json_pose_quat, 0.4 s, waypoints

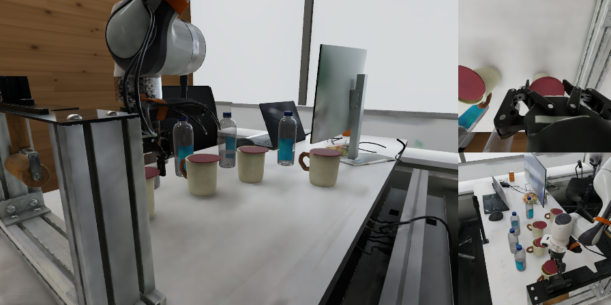R 642 97 99, 0 0 -100, -1 100 0, 85. Camera 169 416 303, 59 -77 -25, -79 -61 0
{"arm": {"position": [0.642, 0.097, 0.099], "rotation": [0.000, 0.003, -1.000, 0.000], "gripper": 0.085}}

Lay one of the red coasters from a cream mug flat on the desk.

{"arm": {"position": [0.541, 0.022, 0.118], "rotation": [0.003, 0.006, -1.000, 0.000], "gripper": 0.076}}
